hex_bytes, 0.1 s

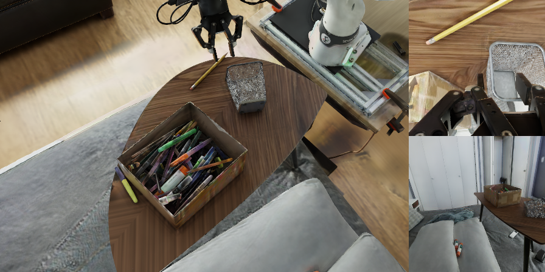R 61 985 755, 23 76 -61, 95 -3 32, 44. Camera 1075, 1 89 46, 100 -1 0

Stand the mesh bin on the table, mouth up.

8008008007F97FD8017EF
